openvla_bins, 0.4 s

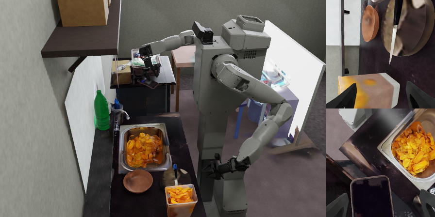R -77 -233 2181, 29 91 30, -62 42 -66, 88. L 245 377 1663, -88 33 34, 47 63 61, 63. Camera 1419, 0 -83 -56

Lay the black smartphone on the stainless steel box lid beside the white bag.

125 124 133 136 113 123 255 128 128 128 128 128 128 178
